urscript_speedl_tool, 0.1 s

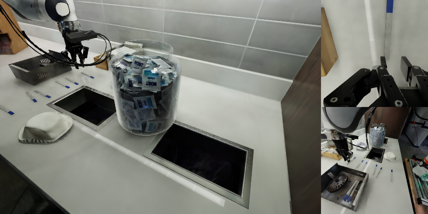R -422 351 797, -2 100 -1, -58 -2 -81, 28. Camera 395, 2 61 79, 100 -3 0

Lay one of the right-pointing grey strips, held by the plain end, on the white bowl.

speedl(in_tool([0.001, 0.000, 0.027, 0.00, 0.00, 0.00]), a=5)
rq_move(174)
